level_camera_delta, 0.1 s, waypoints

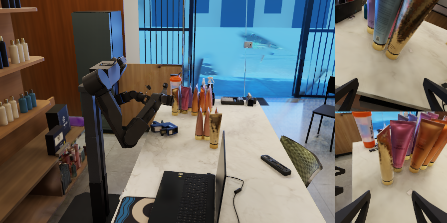R 9 614 1894, 43 37 82, 89 0 -46, 65. L -87 681 2032, 92 37 -7, 4 -30 -95, 100. Camera 759, 0 34 94, 100 0 0

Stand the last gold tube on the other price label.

R503500522500496500501 L500500500500500500500
